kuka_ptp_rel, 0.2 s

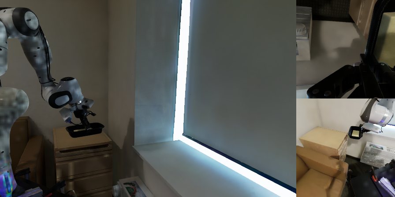R joints 38 11 -25 -148 39 182 5, 533 47 165, 41 0 -91, 48 85 21, 11. Camera -371 -820 530, 88 45 -13, 46 -89 2

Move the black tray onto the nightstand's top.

PTP_REL {A1 -1.21, A2 5.61, A3 2.80, A4 8.38, A5 -0.70, A6 -3.38, A7 -1.56}
GRIP(0.2)
